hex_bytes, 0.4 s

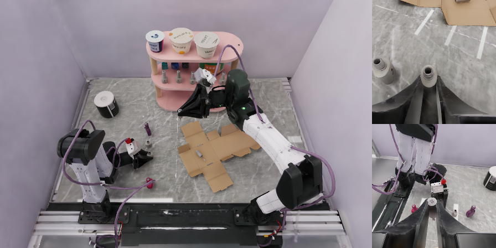R -19 599 441, -99 0 -17, -17 2 99, 13. L -168 944 442, 91 18 39, 40 -4 -92, 19. Camera 966, 0 84 54, 100 0 0

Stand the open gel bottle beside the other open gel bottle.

800800800800800800FFF8007F57FC804806804FFF
